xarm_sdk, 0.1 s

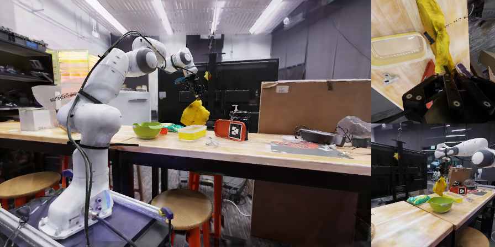R 742 -111 256, 16 -28 -95, 97 -16 21, 10. Camera -382 -568 234, 89 44 -13, 45 -89 1
arm.set_servo_cartesian([742.3, -110.9, 256.5, 167.5, 14.2, 77.7])
arm.set_gripper_position(92)

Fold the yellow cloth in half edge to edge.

arm.set_servo_cartesian([742.6, -106.8, 263.8, 168.0, 12.8, 78.9])
arm.set_gripper_position(2)
